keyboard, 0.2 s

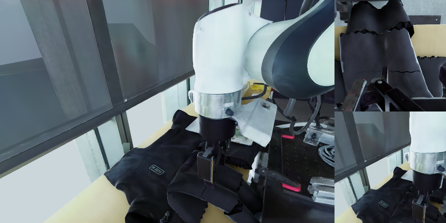R 92 311 299, 2 100 -2, -55 -1 -83, 77. Camera 444, -4 41 91, 100 9 0

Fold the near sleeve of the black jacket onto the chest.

> d11 f7 s6 x1
